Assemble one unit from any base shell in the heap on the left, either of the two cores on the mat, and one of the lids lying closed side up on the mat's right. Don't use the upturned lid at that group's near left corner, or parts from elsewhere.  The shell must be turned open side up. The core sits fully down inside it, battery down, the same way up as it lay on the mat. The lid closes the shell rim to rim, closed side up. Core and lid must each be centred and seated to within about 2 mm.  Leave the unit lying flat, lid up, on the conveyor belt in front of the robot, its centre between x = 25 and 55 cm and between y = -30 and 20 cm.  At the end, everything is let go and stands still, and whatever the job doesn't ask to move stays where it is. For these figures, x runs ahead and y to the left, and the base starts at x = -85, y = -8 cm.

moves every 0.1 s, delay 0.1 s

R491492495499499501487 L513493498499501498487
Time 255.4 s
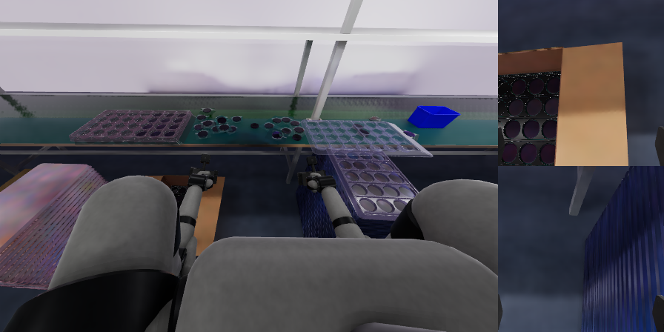C547 R584660381513568572598481500089e574605264 L441658380484565574597523501089e455605264

R480485490499499503487 L528487495498503497487
R474481488499498504493 L537483495499504496494
R480491488498499504500 L525491495499502497500
R482491488498499503500e490506491 L522492494499501497500e513506495
R480486487498499503500e488507490 L529488493498502496500e515506495
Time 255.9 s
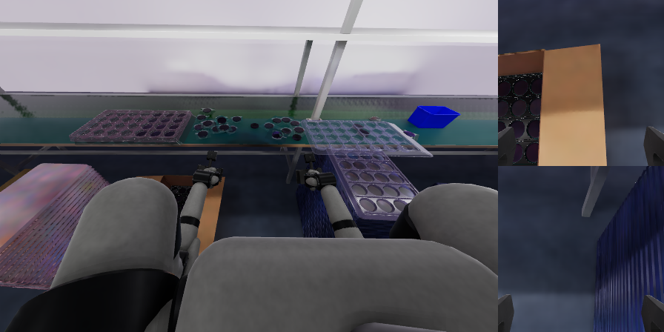C547 R576652376510570571599484502076e573607260 L452652378489568572598519497076e456606262

R473482487498498505500 L538484494498503495500
R480488492498498504500 L527489496499503496500
R478480491498498505500 L529481495499504495500
R474468487497498506500 L537472491496505494500
R470455488499497507500 L544458493497506492500
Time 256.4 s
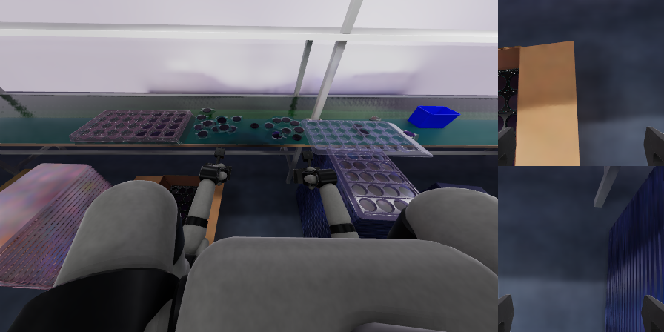C547 R568643371505573568599490504076e570608258 L466644375497572570599512492076e461607262

R475454490499498507500e486501506 L540452496498506492500e515498513
R482465492498498505500e487500508 L529457499499504494500e513497513
R484473496499498505500 L525468499499504494500
R490487498500499503500 L513485499499502497500
R494495500 L506494500
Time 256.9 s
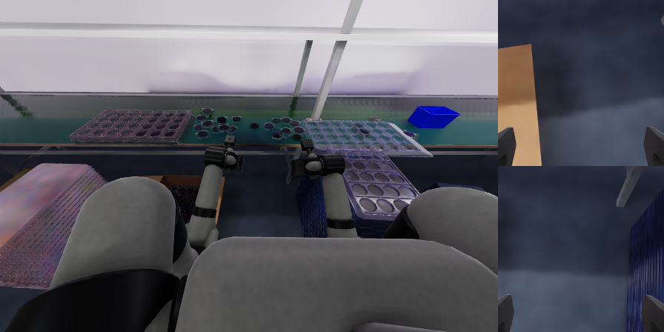C547 R559626367497575567600498507076e565609260 L482626372510575566599501484076e466606266

R496499500 L503498500
R496500500 L502499500
R496500500 L502499500
R496500500 L502499500
R496499500 L502499500
R497499500
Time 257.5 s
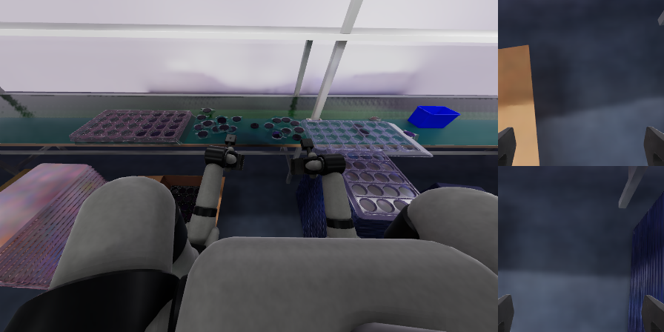C547 R558625367496574567600499507076e565609260 L482626372511575566599500484076e466606267

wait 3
B505500500
B510500500
B514501500
B518501500
B518501500
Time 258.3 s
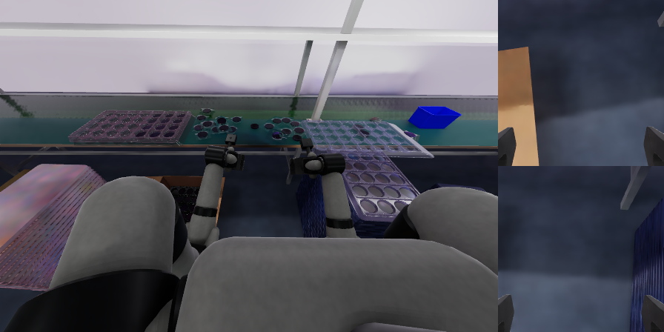C547 R558623370495574567600499508076e566606263 L483624375510575566599500484076e467604269

B519501500
B519501500
B519502500
B519502500
B519502500
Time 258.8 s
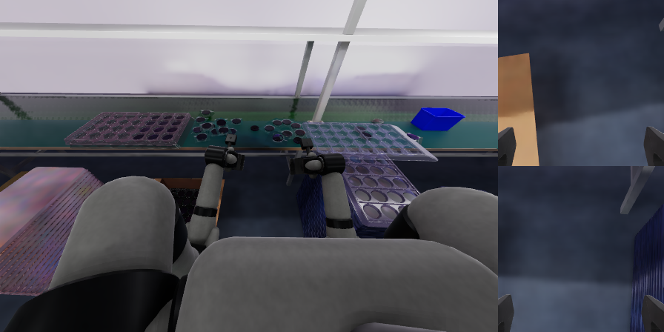C547 R560627372496574567600499507076e566610264 L485628378511575566598500483076e468608272

B519502500
B519502500
B519502500
B519502500
B518502500
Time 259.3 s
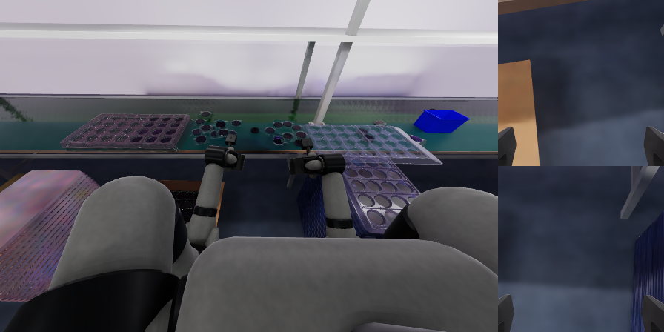C546 R555623368496574567600499508076e563607261 L480624373510575566599500484076e464604267

B518501500
B518501500
B519501500
B519502500
B519502500
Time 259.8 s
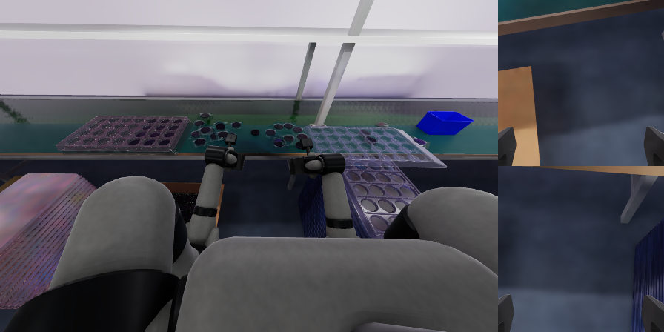C546 R559623371497574567600499506076e565606264 L484624377512575566598500482076e466604271

B519502500
B519502500
B519502500
B519502500
B519502500
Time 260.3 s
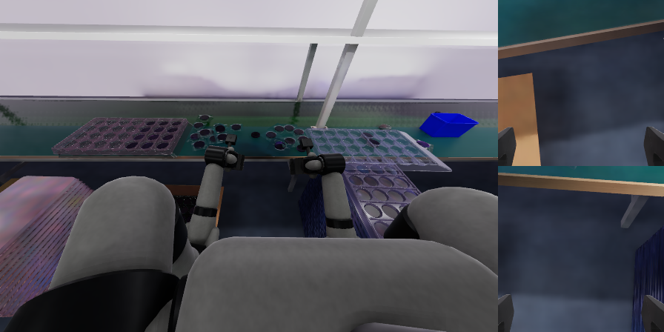C546 R560624367496574567600499507076e566608260 L485625373511575566598500483076e467605267

B519501500
B519501500
B518501500
B518502500
B518502500
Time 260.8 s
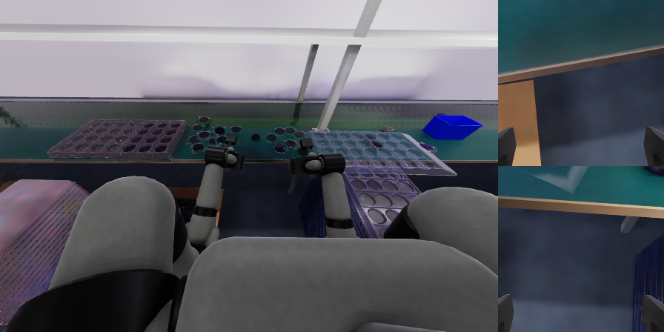C547 R560626367496574567600499507076e566609259 L485627373511575566598500483076e467607267

B519502500
B519502500
B519502500
B519502500
B519502500
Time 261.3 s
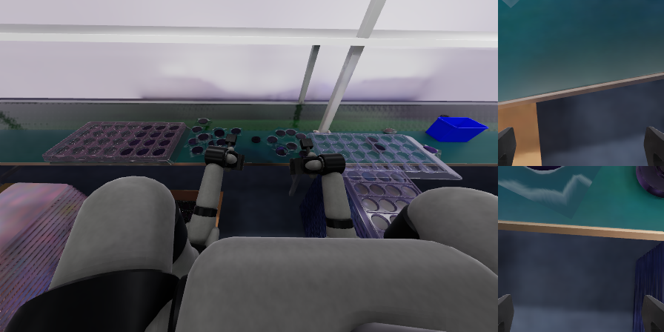C546 R559626370495574567600499508076e567610262 L484627375510575566599500484076e468607269

B519502500
B519501500
B519501500
B519501500
B519502500
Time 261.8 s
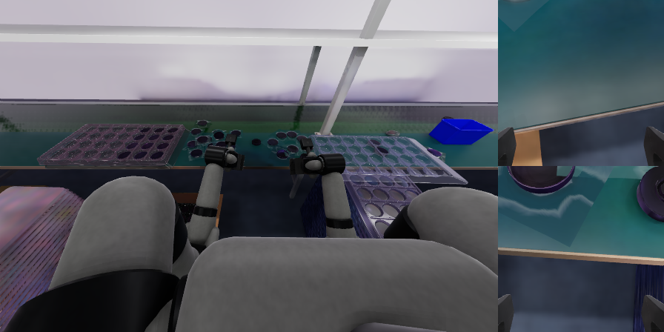C547 R557625369496574567600499507076e564609262 L482626375511575566599500483076e465606269

B519502500
B518502500
B518502500
B518502500
B519502500
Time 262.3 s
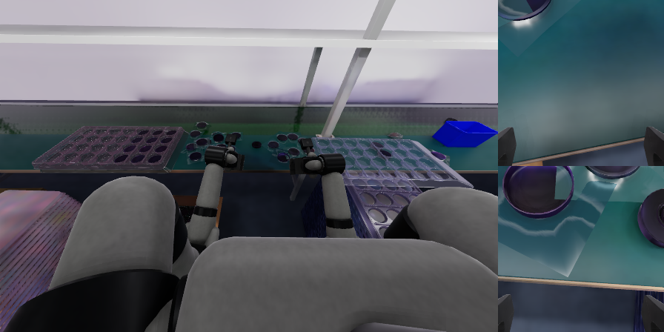C546 R559628366496574567600499507076e565611259 L483629372511575566599500483076e466609267

B519502500
B519502500
B519501500
B519501500
B519501500
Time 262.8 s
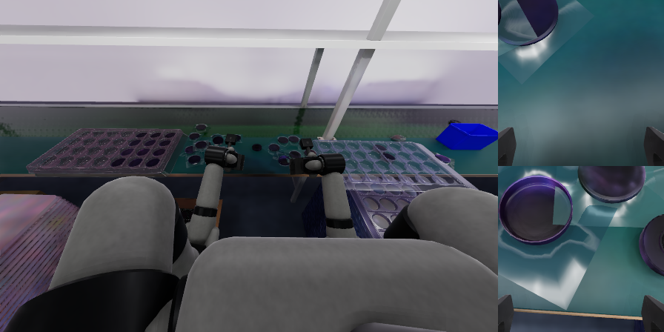C546 R558625366496574567600499507076e564609258 L482626371511575566599500483076e465606265

B519502500
B519502500
B519502500
B519502500
B518502500
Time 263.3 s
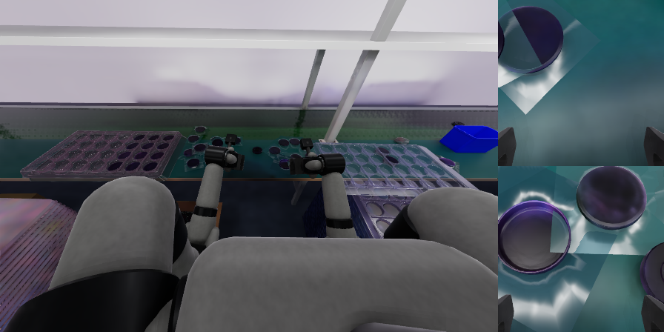C547 R555626373496574567600499508076e562609266 L480627378511575566599500484076e463607272

B518502500
B518502500
B519502500
B519501500
B519501500
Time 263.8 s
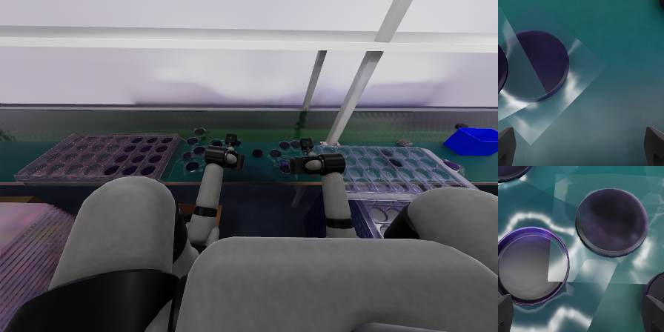C547 R560622371496574567600499507076e566605264 L484622376511575566599500483076e467603271

B519501500
B519502500
B519502500
B519502500
B519502500
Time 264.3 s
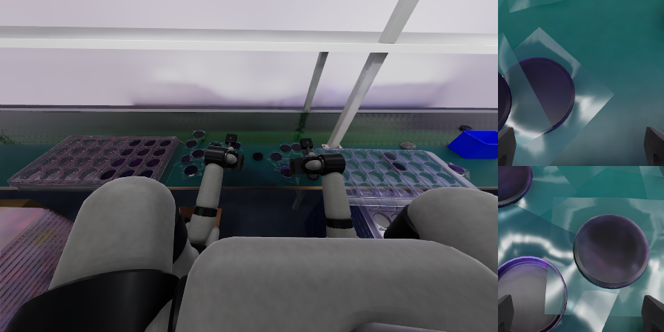C547 R560625367496574567600499507076e567609260 L485626373511575566599500483076e468606267

B519502500
B519502500
B518502500
B518502500
B518501500
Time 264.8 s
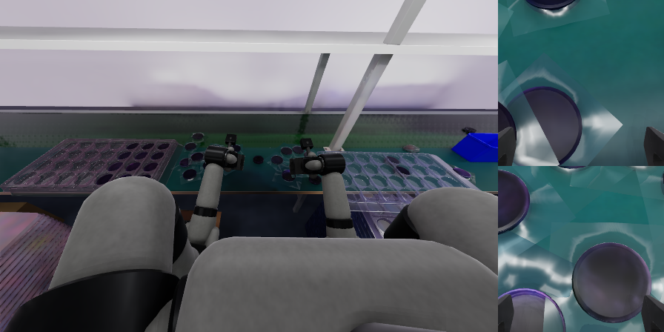C546 R558622372495574567600499509076e566606265 L483623376510575566599500485076e467603270

B519501500
B519501500
B519502500
B519502500
B519502500
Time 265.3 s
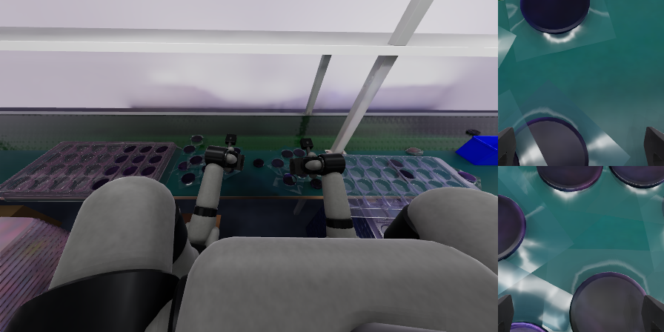C546 R559623370496574567600499507076e565607263 L484624376511575566598500483076e467604270

B519502500
B519502500
B519502500
B519502500
B519502500
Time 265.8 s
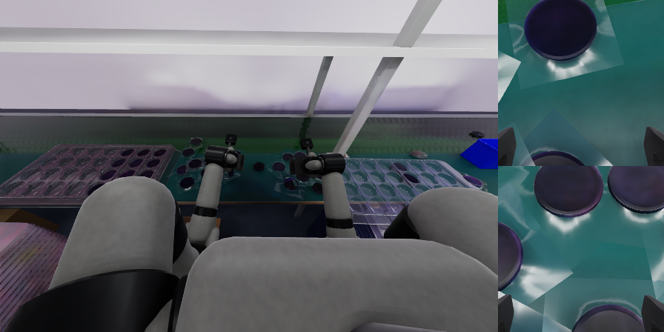C546 R553625367495574567600499508076e560608260 L477625372510575566599500484076e461606266

B518501500
B518501500
B518501500
B519502500
B519502500
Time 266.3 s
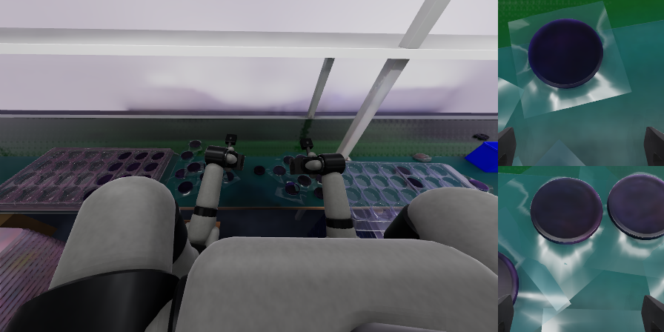C547 R556625369496574567600499507076e562608262 L481626375511575566599500483076e464606269

B519502500
B519502500
B519502500
B519502500
B519502500
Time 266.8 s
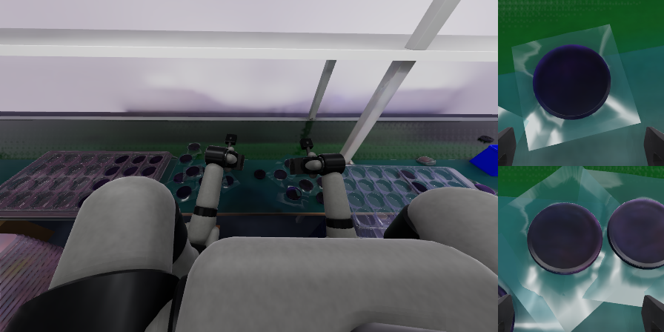C546 R557624371496574567600499507076e564607264 L482625377511575566599500483076e465605271

B519502500
B519502500
B519501500
B518501500
B518501500
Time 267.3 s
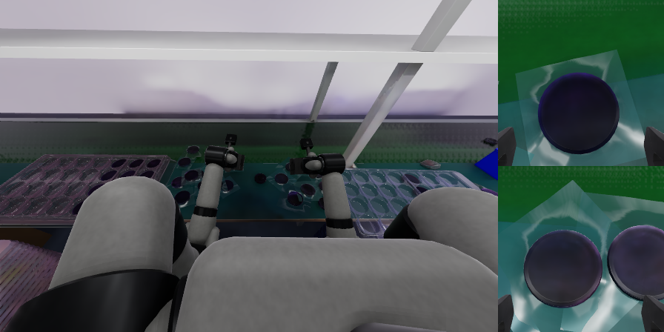C547 R560627369496574567600499507076e566610261 L485628375511575566599500483076e468608269

B518502500
B519502500
B519502500
B519502500
B514501500
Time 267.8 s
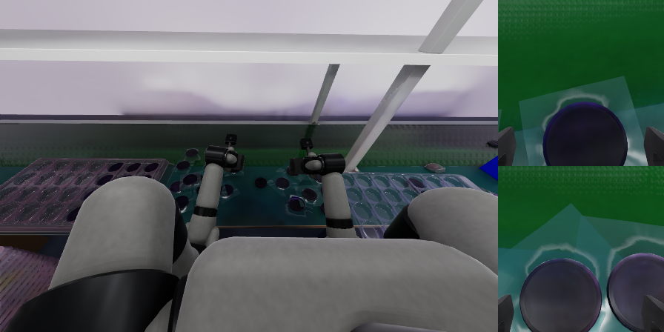C547 R557627371496574567600499507076e564611263 L482628377511575566599500483076e465608270

B509501500
hold
hold
hold
hold
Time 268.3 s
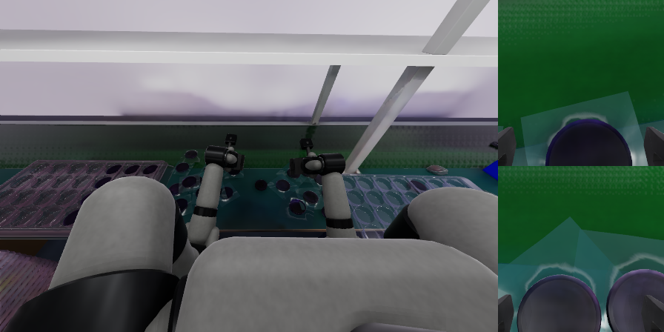C547 R560624369496574567600499508076e567608262 L485625374510575566599500484076e468606267

L501506495
L502511491
L502513490
L500514492
L499511496
L499510497500501501500
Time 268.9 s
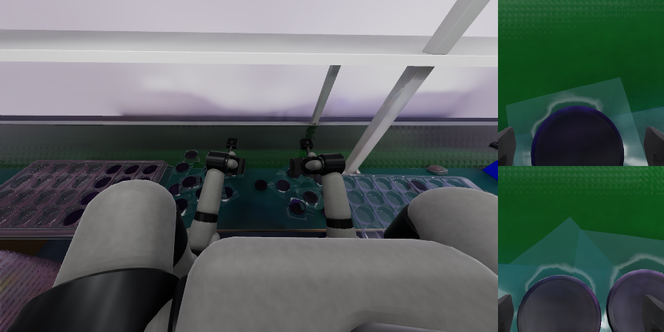C547 R560624369496574567600499508076e567608262 L486628371512574566599499483076e468607264

L498509497
L499510497
L500511498
L500513498
L499511498
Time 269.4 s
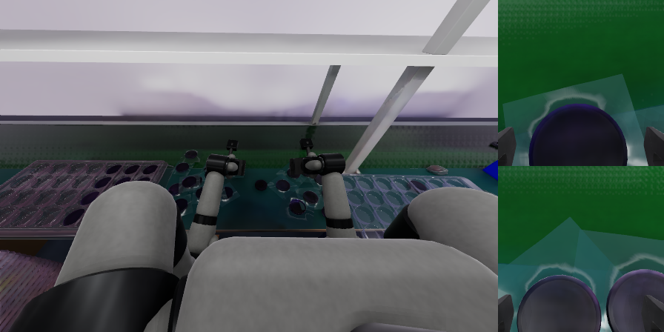C547 R560624369496574567600499508076e567608262 L486631371512574567598500483076e468607263

L499509498
L499507498
L499507497
L499506498
L499506498
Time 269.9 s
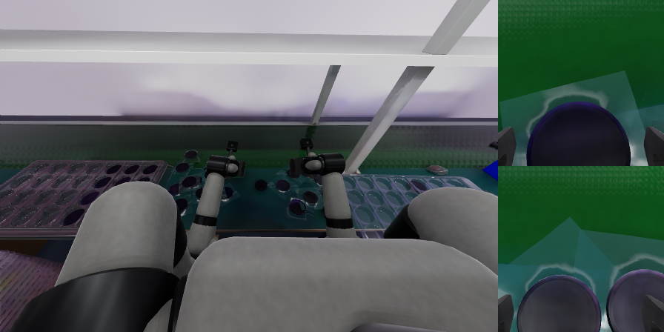C547 R560624369496574567600499508076e567608262 L486632371511574567599500483076e468607263

L500505498
L499505498
L500504498
L500503499
hold
hold
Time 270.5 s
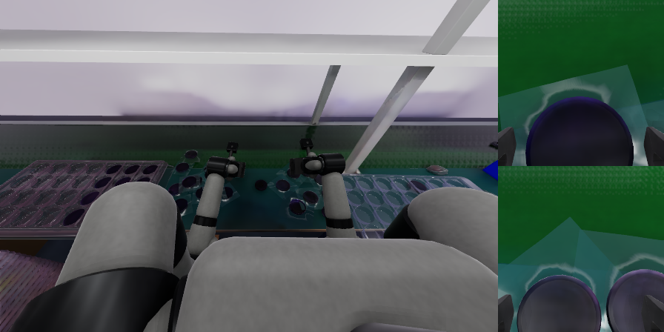C547 R560624369496574567600499508076e567608262 L486633371511574566598500483076e468607262

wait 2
L500501500
L500503500
L500503500500500500478
L500502500500500500478
L500500500500500500490
L501500500500500500494
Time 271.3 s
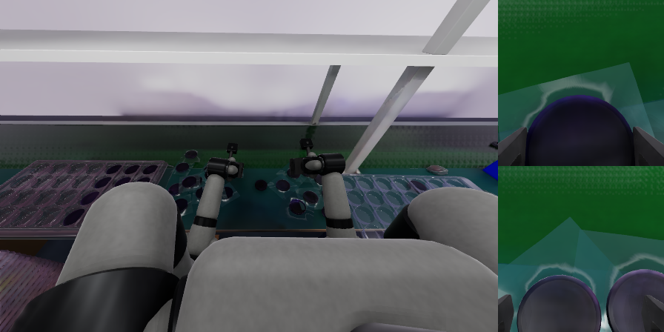C547 R560624369496574567600499508076e567607262 L486634371511574566598501483061e467607262

L501500500500500500494
L501500500500500500494
R494493500498497507510 L501487500503501498504
R488484500496494515510 L501473500506503496500
R487476502496494519506 L502465499511505494500
R485475502497494519500 L502466499514505493500
R484478501496493518500 L503471496514506493500
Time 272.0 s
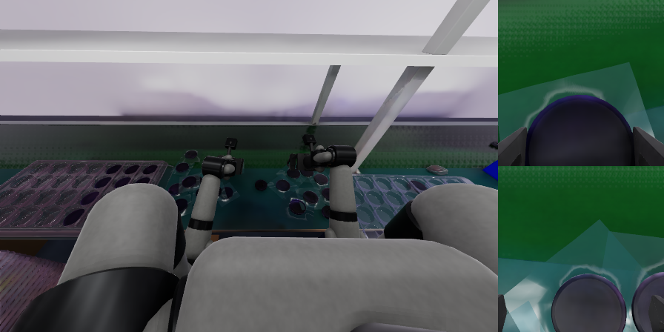C547 R553617368470574561595525516084e568605267 L487623371520563575597496476061e465608258

R489480501495494516500 L504471495515507492500
R493481500495495515500 L503469496516507492500
R491481500496495516500 L504470495515507492500
R490481500495494517500 L504470495515507492500
R491482500495494517500 L504468496516507492500e489491480
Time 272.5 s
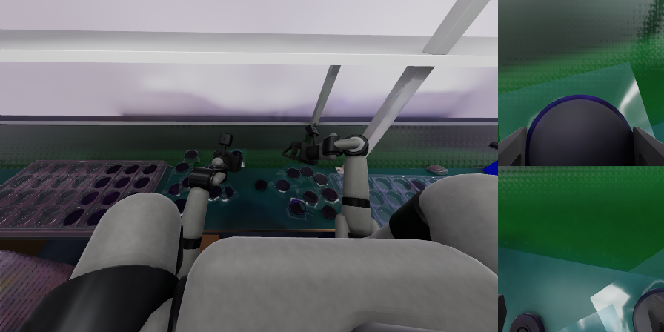C547 R546608368442564550580555523084e573600274 L490608370538536585592492462061e460608248

R490477500495494517500 L504470494515507492500e490486481
R488476500496494517500 L504472495515507492500
R486480499495494518500 L505477494514507492500
R485484500495494517500 L505482494514507492500
R484489500495494517500e511492505 L505483494515507491500
